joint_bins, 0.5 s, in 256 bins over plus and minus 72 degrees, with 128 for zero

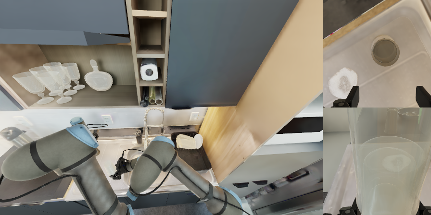R joints -34 -155 -101 39 118 -18, 419 343 105, 3 87 -50, 100 -3 0, 66. L joints -54 -129 -89 -54 90 -24, 621 549 177, 0 -1 -100, 87 -50 0, 78. Camera 51 4 1042, 78 -8 -62, -8 -100 3

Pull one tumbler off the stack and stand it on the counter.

128 128 128 128 128 128 73 119 173 84 127 128 119 228
